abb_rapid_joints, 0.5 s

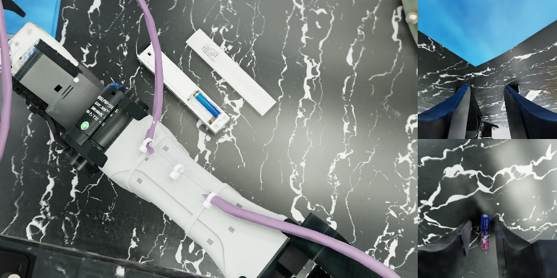R joints 64 134 107 -34 1 2, 239 178 17, 22 43 -88, 88 -47 0, 30. L joints 3 121 101 -75 5 -54, 368 281 81, -7 -10 -99, 85 -53 0, 40. Camera 143 -9 767, 13 3 -99, 22 -98 0
T_ROB_R: MoveAbsJ [63.8,133.8,106.6,-34.1,0.7,2.5], vmax, fine, tool0;
T_ROB_R: g_MoveTo 30.1;
T_ROB_L: MoveAbsJ [2.9,120.6,101.4,-75.5,5.3,-53.7], vmax, fine, tool0;
T_ROB_L: g_MoveTo 39.6;

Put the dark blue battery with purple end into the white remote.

T_ROB_R: MoveAbsJ [63.9,133.2,105.7,-33.2,0.9,2.4], vmax, fine, tool0;
T_ROB_R: g_MoveTo 0.0;
T_ROB_L: g_MoveTo 51.5;
